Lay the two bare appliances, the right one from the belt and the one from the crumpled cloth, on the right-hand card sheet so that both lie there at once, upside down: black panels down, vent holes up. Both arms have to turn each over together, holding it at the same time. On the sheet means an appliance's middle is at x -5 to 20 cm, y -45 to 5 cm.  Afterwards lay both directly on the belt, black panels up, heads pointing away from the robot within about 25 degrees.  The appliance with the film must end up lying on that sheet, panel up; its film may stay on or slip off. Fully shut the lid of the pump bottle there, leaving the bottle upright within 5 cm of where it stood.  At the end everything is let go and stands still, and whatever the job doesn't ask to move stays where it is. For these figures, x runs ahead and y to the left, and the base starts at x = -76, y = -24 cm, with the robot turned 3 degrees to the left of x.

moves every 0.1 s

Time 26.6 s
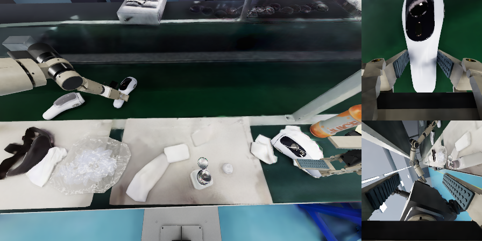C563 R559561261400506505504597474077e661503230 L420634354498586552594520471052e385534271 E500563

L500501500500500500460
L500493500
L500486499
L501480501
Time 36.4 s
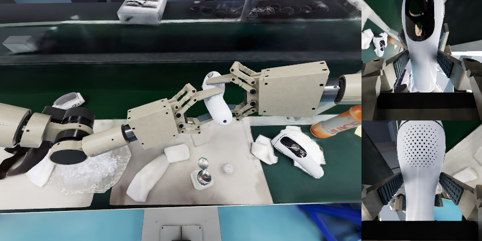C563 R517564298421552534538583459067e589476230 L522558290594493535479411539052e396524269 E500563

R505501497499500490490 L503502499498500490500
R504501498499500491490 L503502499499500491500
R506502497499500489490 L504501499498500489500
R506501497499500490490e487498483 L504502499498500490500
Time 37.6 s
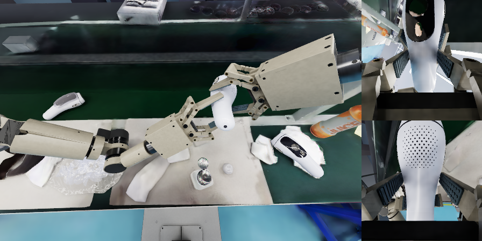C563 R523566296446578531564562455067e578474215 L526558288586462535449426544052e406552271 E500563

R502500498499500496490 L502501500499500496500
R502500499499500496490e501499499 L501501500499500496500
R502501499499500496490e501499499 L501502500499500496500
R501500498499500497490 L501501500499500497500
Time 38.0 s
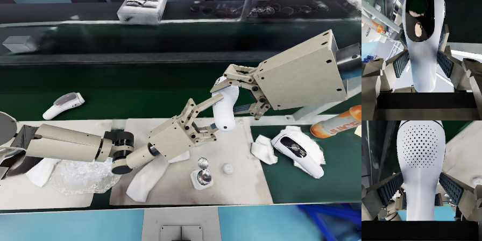C563 R524566296451582530568558454067e577474214 L526558287583457535445430545052e408556270 E500563

R501500499500500496490 L501501500499500497500
R501500499500500496490 L501501500499500496500
R501501499e504499501 L501501500
R501501499499500498490e506498503 L502501500499500498500
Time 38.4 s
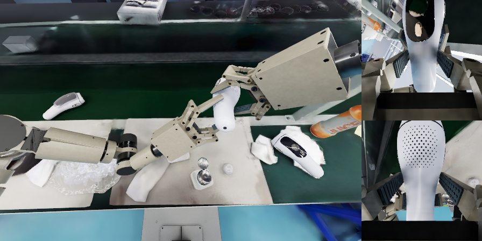C563 R525567295455584530570554454067e575475213 L527559287581454536442433546052e410559269 E500563

R501500498499500497490 L502501500499500496500
R502500499499500496490 L501501499499500496500
R502500499499500496490 L501501499499500497500
R502501499499500497490 L501501500500500497500
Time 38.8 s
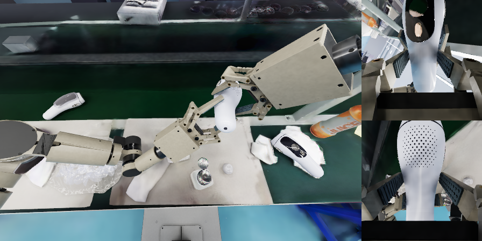C563 R526567295460587528573549453067e573476213 L527559287578449536438437547052e412563268 E500563

Re505498503
Re507497503 L501501500500499500524
L500501500500499500524
L500500500500500500517
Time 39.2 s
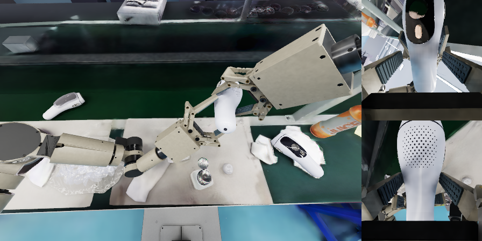C563 R526567295460587528574548453067e575475214 L528559287578449537437438547074e413564267 E500563

hold
hold
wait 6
R513489506
R526478513
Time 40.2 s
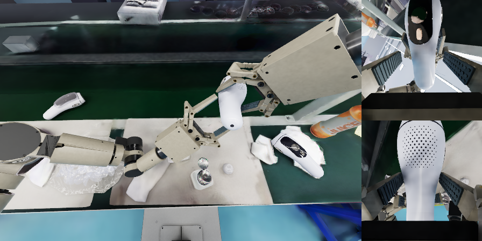C563 R530564296460588527574548453067e577474215 L528559287578449537437438547075e413564267 E500563

R530475515
R530476514
R516487508
R503498502
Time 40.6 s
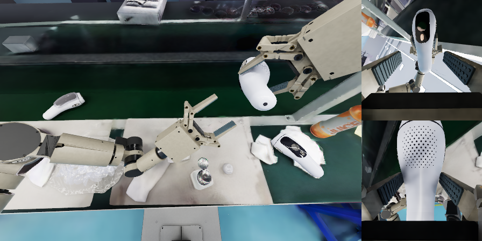C563 R539556301460587528574548453067e583473217 L528559287578449537437438547075e413564267 E500563

hold
hold
R502504501501499498490e500501502
R508517503501496495490e502501508
R515532505501491491490e507503518
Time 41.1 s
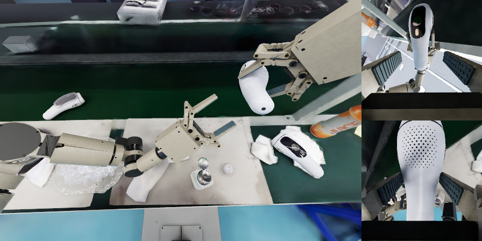C563 R542562302465589527579544457067e584474219 L528559287578449537437438547075e413564267 E500563

R520545506502486488490e511505525
R521555504503482486490e514507530
R521560502504477485490e516511534
R517561501505473486490e518515538
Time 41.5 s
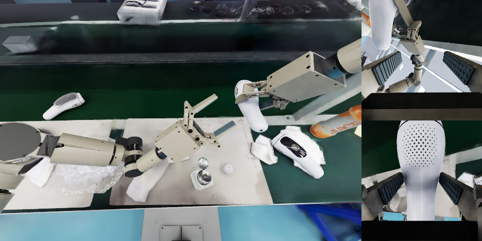C563 R552587305478594525596526489066e590478233 L528559287578449537437438547075e413564267 E500563

R512560499506470487490e519518539
R504556496506467489490e519522538
R496550495507466492490e519524537
R488543495508467496490e519526533
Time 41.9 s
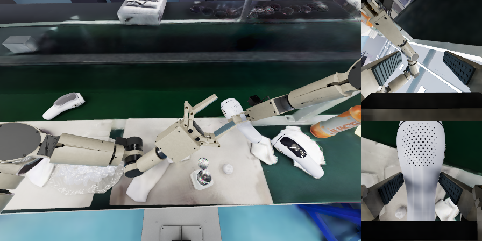C563 R552610304479594526591509541066e598487249 L528559287578449537437438547075e413564267 E500563

R483534494509470498490e518526529
R481526493509474500490e516524523
R480519494508479501490e513521518
R484512495506485501490e509516513
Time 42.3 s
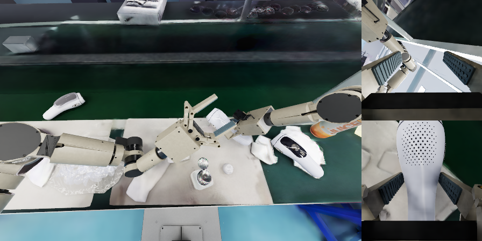C563 R544621302469591529569500572065e604497259 L528559287578449537437438547075e413564267 E500563

R490506497503491502490e506509507
R497502499e502503502
hold
hold
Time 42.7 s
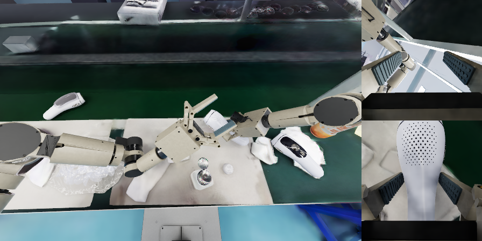C563 R543622301466590529565500576065e606499261 L528559287578449537437438547075e413564267 E500563

hold
hold
R501506499500501499490
R501512498
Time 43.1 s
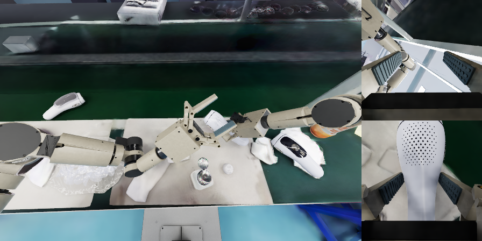C563 R543623301467590530566499575065e605500261 L528559287578449537437438547075e413564267 E500563

R501514497499501499490
R501512497
R501509499
R501507500
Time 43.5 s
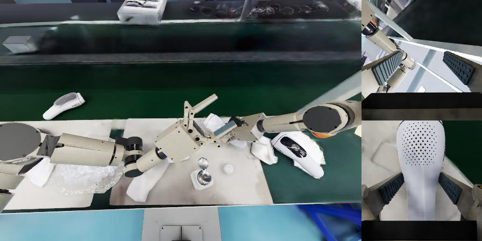C563 R543628300468590529566499575065e603502263 L528559287578449537437438547075e413564267 E500563

R500504500500500499514
R500501500500500499511
R500500500500500500510
hold
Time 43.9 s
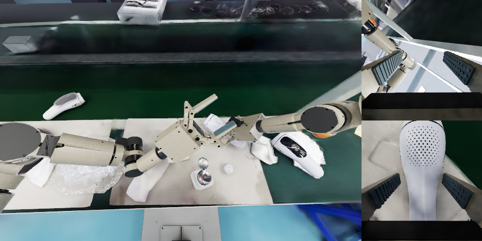C563 R543629301469590529566499575075e603503263 L528559287578449537437438547075e413564267 E500563

hold
hold
hold
R502494498
R504488496
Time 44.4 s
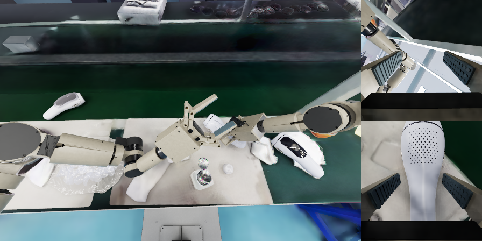C563 R544627300469591529566499575075e604501262 L528559287578449537437438547075e413564267 E500563

R507480495
R509474493
R524469490499502499500
R538466488498503498500
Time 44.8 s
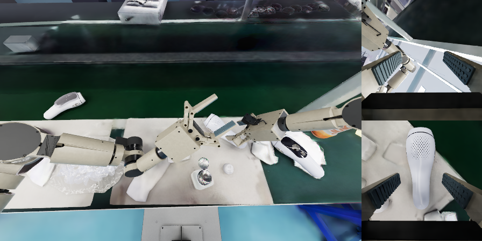C563 R552615295470591528568499574075e611491253 L528559287578449537437438547075e413564267 E500563

R540465489499503498500
R541465488499503499500
R541465488499502499500
R540465489499503498500
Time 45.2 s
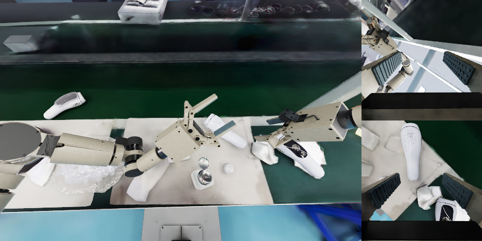C563 R571600289474593526570500571075e624480236 L528559287578449537437438547075e413564267 E500563

R540464489499503498500
R541464488499503499500
R523480495
R504496501
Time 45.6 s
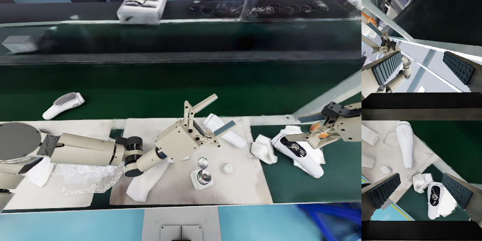C563 R583589286476594526573500569075e632476222 L528559287578449537437438547075e413564267 E500563

hold
hold
hold
R514507500500501499500e506503500
R548527494498503496500e524512501
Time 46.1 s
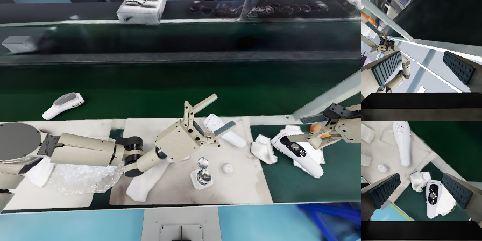C563 R589592285478594526573498568075e635478222 L527559287578449537437438547075e413564267 E500563

R577549481494505495500e541523501
R582561464491505496500e548530499
R566558455491503497500e542530496
R538538465494502498500e527521496
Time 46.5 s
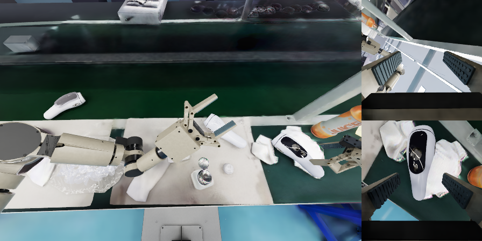C563 R620616271486598516577501564075e652488221 L528559287578449537437438547075e413564267 E500563

R513514485e510508498
R501502498
hold
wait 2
R497505500500501500500
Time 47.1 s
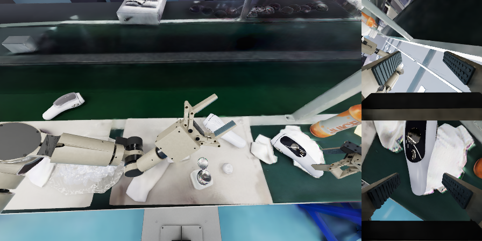C563 R622618269486598515577501563075e654490221 L528559287578449537437438547075e413564267 E500563

R494510500500503500500
R493512499499503501500
R495509499499502501500
R497509500
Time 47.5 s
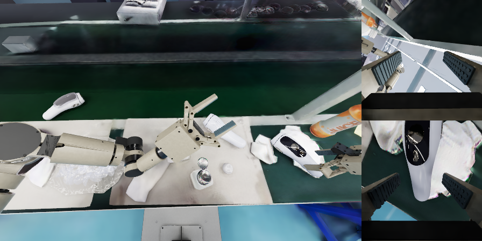C563 R620623269486598515580502560075e652492227 L528559287578449537437438547075e413564267 E500563

R498512501
R498514501
R498513501
R498509501
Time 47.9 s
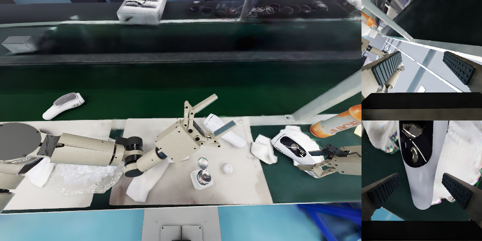C563 R619628269486598515580502560075e652495232 L528559287578449537437438547075e413564267 E500563

R499506501
R500503500500500500460
R500501500500500500460
R500500500500500500460
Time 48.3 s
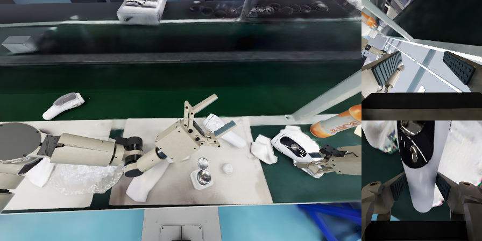C563 R619629270486598515580502560051e652495233 L528559287578449537437438547075e413564267 E500563

R500500500500500500460
R500500500500500500460
R500500500500500500460
R500493500
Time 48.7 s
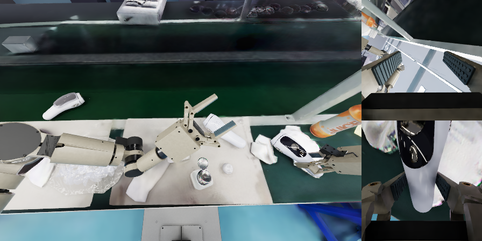C563 R619629269486598515580502561051e652495232 L528559287578449537437438547075e413564267 E500563

R500486500
R500480501
R500476501
R483470501499508500490
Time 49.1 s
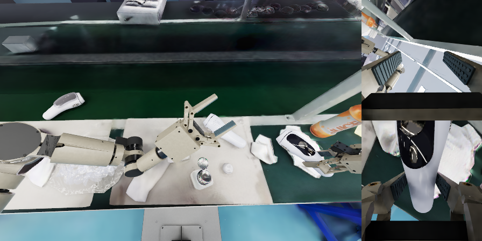C563 R617619269486598514581503558051e649489226 L528559287578449537437438547075e413564267 E500563

R466466500497516500490
R462465500496516500490
R462464500496516500490
R462465499497516500490
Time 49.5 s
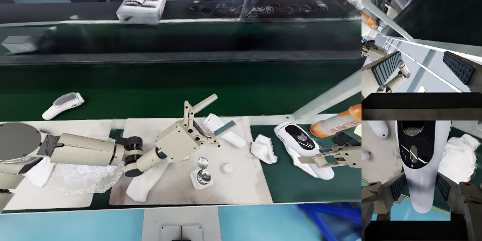C563 R600604268489599511594507534051e631477222 L528559287578449537437438547075e413564267 E500563

R462465500497516500490
R463465500496516500490
R463465500496516500490e465488486
R462465500497517500490e466491486
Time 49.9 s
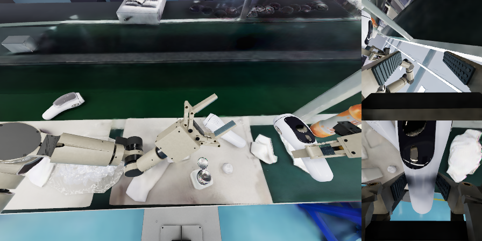C563 R583588267491599507599509507051e614470216 L528559287578449537437438547075e413564267 E500563

R462465500497517500490
R462465499497516500490
R462465500497516500490
R462465500496516500490
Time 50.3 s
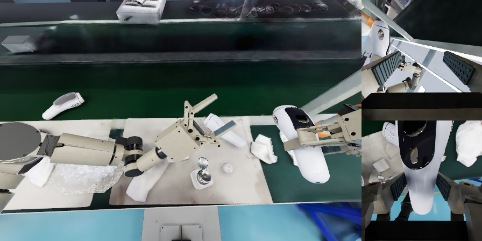C563 R566572266492600503598509480051e599468210 L528559287578449537437438547075e413564267 E500563

R462465499496516500490
R479481500499509500490
R496497501
hold
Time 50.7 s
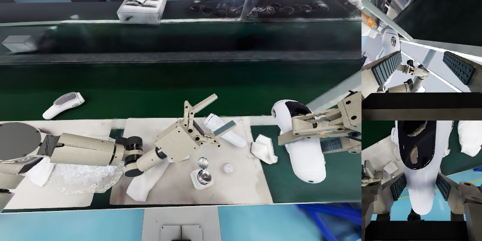C563 R558565266492600501595508469051e592469209 L528559287578449537437438547075e413564267 E500563

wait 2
R495497504500503501490e498501503
R482490513500509504490e494502508
R467480523500515509490e491504512
R455472528500519513490e488505515
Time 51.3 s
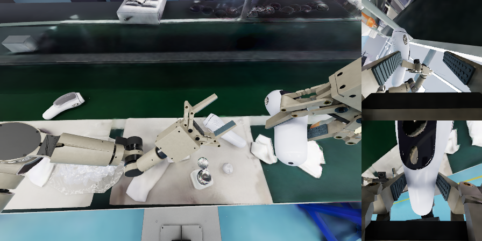C563 R547558273482598504586518453051e589470213 L528559287578449537437438547075e413564267 E500563

R449468529499520514490e486507516
R447465525498519515490e486508517
R451467519497515514490e488507515
R461473512497510511490e490507513
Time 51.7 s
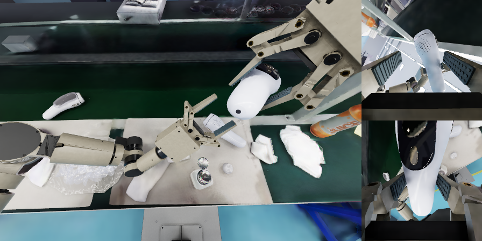C563 R525543283462592507565532431051e584473219 L528559287578449537437438547075e413564267 E500563

R477484506498506506490e494504507
R492495502e497502503
hold
hold
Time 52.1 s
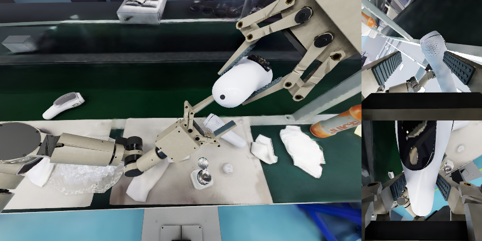C563 R521541284459591507561533429052e582474221 L528559287578449537437438547075e413564267 E500563

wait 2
L500497499498502497500e500503499
L499487497494506492500e499509497
L497478497489509486500e497515495
L494475500487511483500e498521493
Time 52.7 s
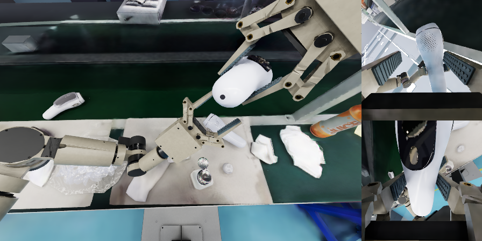C563 R521541284459591507561533429052e582474221 L527552286573441535434455561075e412568266 E500563

L492478503487511483500e498521492
L491483506489508486500e498518493
L494490504494505492500e498511495
L497497502498502497500e499504498
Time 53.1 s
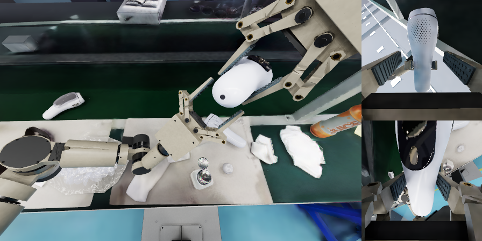C563 R521541284459591507561533429052e582474221 L524545287566433535436475572075e412575263 E500563

hold
hold
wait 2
L504496502
L508491503
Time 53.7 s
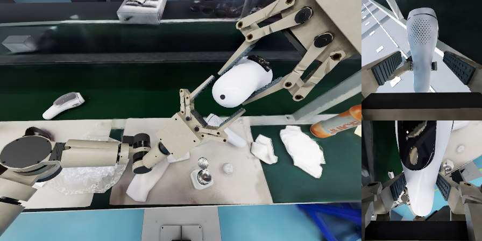C563 R521541284459591507561533429052e582474221 L525544288566433535436475572075e413574263 E500563

L509490503
L508491503
L508491503
L508491504
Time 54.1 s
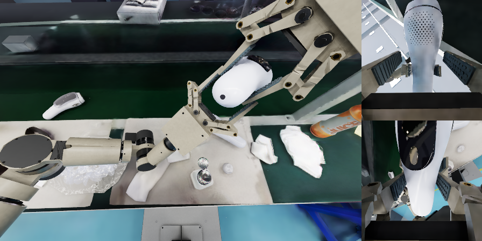C563 R521541284459591507561533429052e582474221 L529540290566433535436475572075e416572263 E500563

L508491505
L507492503
L505494502
L504496502
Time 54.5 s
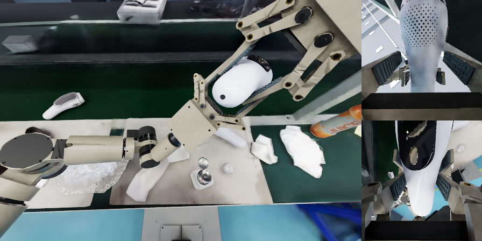C563 R521541284459591507561533429052e582474221 L531538291566433535436475572075e418570263 E500563

L502498501500500500460
L500499500500500500460
L500499500500500500460
L500499499500500500460
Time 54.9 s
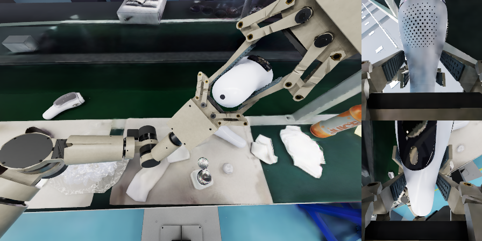C563 R521541284459591507561533428052e583474220 L532537292566433536435475572066e418570263 E500563

L500499499500500500460
R499501500500500505506 L499502500500500504490
R497502501501500509500 L498505500500500508490
R496502500501500513500 L497507500501500513490
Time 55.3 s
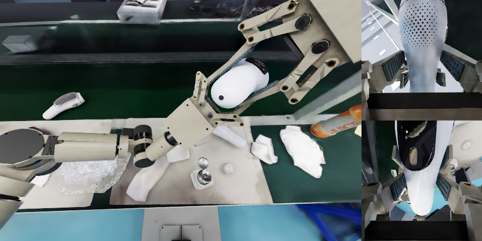C563 R520542284450586508558540429052e587472220 L531539292572440536438470572066e413567266 E500563

R495503500500499517500 L496509500501500517490
R495503500500499518500 L494509500501500517490
R495504500500500517500 L494509500501500517490
R495504500499500517500 L494509500500499518490
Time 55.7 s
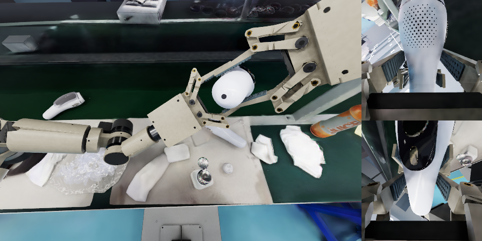C563 R517544284429570507546554429052e601471223 L529544292585462536449454573066e399557270 E500563

R495503500498500518500 L494509499500499518490
R496503499498500518500 L494509499500500517490
R496504500499499518500 L494509499500500517490
R496504501498499518500 L493509500500500517490
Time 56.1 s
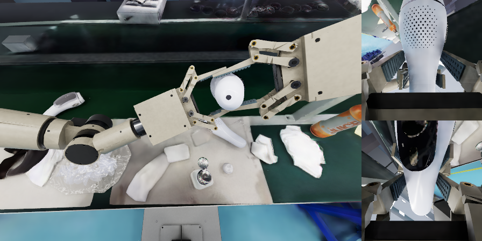C563 R515545284412547505530563429052e617477233 L526550293592487537462444574066e391542271 E500563

R496504500497500517500 L493508499500500517490
R496504501497500517500 L492508499500499518490
R496504501497500518500 L492508499499500518490
R497504501497500517500 L493508499499500517490
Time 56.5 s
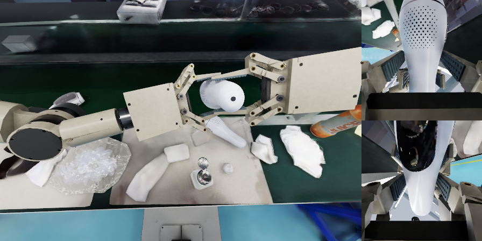C563 R513547285403522503513566426052e627489248 L523554293591514538478438575066e389521267 E500563

R497504501497499517500 L492507500499499517490
R497505501496499517500 L492507499498500518490
R497506501496500517500 L492507499498500517490
R498503501498500510500 L496503500500500509490
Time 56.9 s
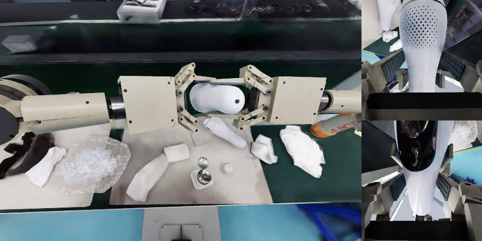C563 R512549285400498502497564424052e630505260 L519558292585537538493438578066e392501257 E500563

R499503501497500508500 L496502499499500509490
R498504501496500513500 L494506499498500513490
R498504501497499510500 L495503500500500510490
R498503501497499509500 L496503499498500509490
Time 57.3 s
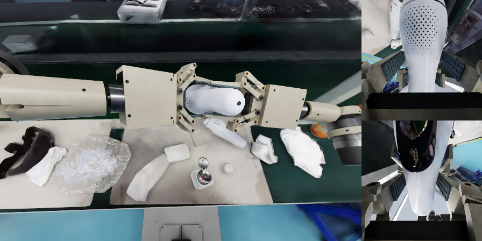C563 R511550285402482501488560421052e628516266 L517561292578552536502440580066e396493251 E500563

R498503501497500510500 L495504499498500511490
R498504501497500510500 L495504499498500510490
R499502501498500506500 L497502500499500506490
R499502500498500505500 L497502500499500506490
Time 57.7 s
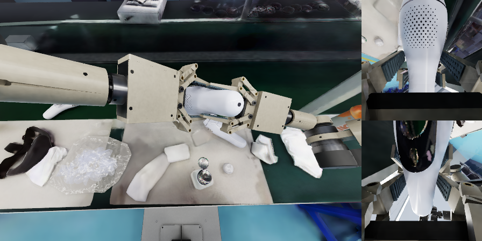C563 R511551285405470502481555418052e626526271 L515562292570563534509444582066e401488246 E500563

R499502500498500508500 L496503499498500508490
R499503501498499508500 L497503499499500507490
R499503501498499506500 L497503500499500506490
R499502500498500505500 L497502500499500506490
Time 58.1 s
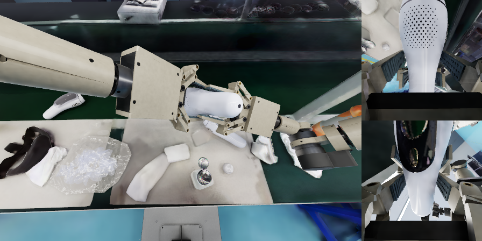C563 R510552286408460502476550417052e623535273 L513564292563571533515448584066e406486243 E500563

R499501500498500505500 L498501499499500506490
R499501501498500505500 L498501499499500505490
R499501501498500505500 L498501500499500504490
R500501500498499504500 L498501500499500504490
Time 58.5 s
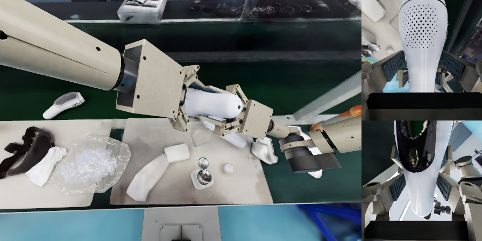C563 R510553286412453503473546415052e621542274 L512565292557576531518451585066e410485241 E500563

R500501500499499503500 L499501499499500504490
R499501500499500504500 L499501499499500504490
R499501500499500504500 L498501500499500503490
R500501500499500503500 L498501500499500503490
